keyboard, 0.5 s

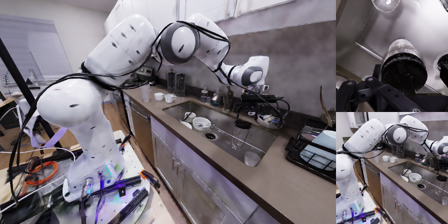R 476 341 560, 11 99 -3, -92 11 38, 85. Camera 412, -1 45 89, 100 1 0

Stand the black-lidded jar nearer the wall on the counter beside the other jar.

> s1
